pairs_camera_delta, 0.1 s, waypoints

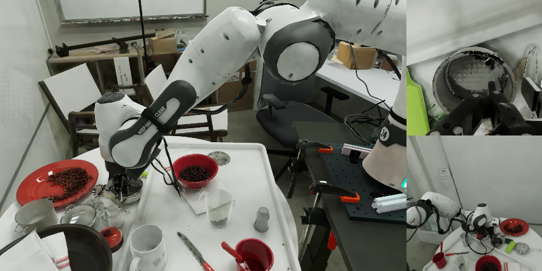R -260 187 830, -9 83 55, -32 49 -81, 26. Camera 638, 0 -85 -52

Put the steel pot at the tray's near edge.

position x=-7 y=+10 z=+6 rotation rx=+0.1 ry=-0.1 rz=+0.4 grip=-1
